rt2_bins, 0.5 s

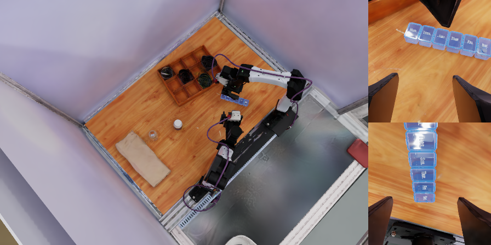R 260 -185 103, 7 6 -100, 47 -88 -2, 73. L 195 -70 106, 66 -72 -22, -73 -68 5, 56. Camera 90 399 1467, 17 -17 -97, -68 -73 1

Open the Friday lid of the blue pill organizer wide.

0 131 132 114 121 142 127 48 116 105 100 142 133 119 126
